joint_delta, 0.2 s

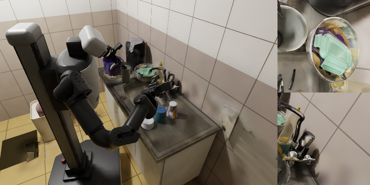R joints -47 -41 56 -112 -115 12 -24, 524 67 266, 56 77 -31, 31 -54 -78, 92. L joints 38 32 65 -140 108 75 54, 288 499 191, 62 29 -73, 35 -93 -7, 92. Camera 228 -883 936, 11 79 -60, 99 -13 0

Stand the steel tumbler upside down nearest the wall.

R500500500500500500500501 L501498501499498499498499
